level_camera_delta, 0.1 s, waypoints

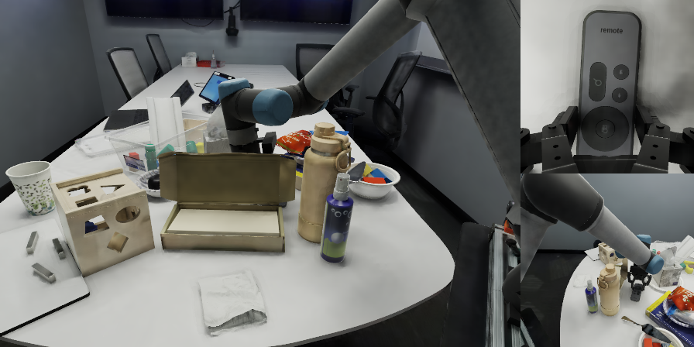R -7 417 747, 18 98 -2, -15 1 -99, 47. Camera 437, 1 43 90, 100 -2 0

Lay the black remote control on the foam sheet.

R501494499499501498460
